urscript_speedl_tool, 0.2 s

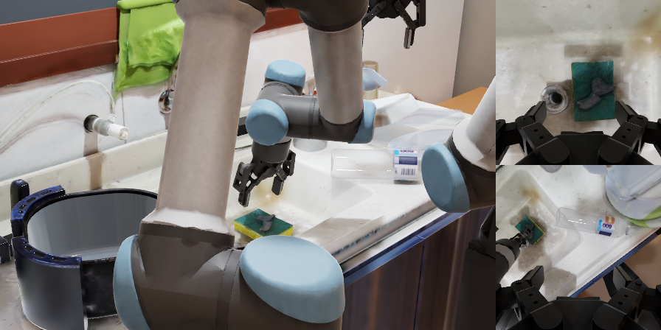R 263 324 1321, -2 100 2, 100 2 4, 85. L 26 643 1303, -16 98 15, 76 2 65, 85. Camera 636, 0 40 92, 100 0 0

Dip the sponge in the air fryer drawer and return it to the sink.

speedl(in_tool([0.000, 0.000, 0.000, 0.00, 0.00, 0.00]), a=5) # right
rq_move(0) # right
speedl(in_tool([-0.015, 0.016, 0.020, 0.00, -0.01, -0.04]), a=5) # left
rq_move(0) # left
